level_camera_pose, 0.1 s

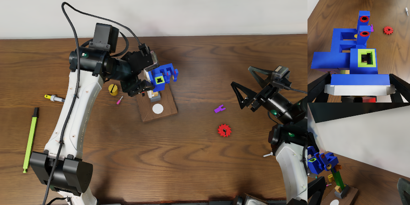R 268 619 331, -68 0 73, 72 19 67, 88. L -15 645 344, 69 70 18, 26 -1 -97, 68. Camera 932, 0 93 38, 100 0 0
R567655333432500573572519567088 L496661336569570518526499403068

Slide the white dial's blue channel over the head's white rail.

R567655333432500573572518567090 L496661336569570518526500403028
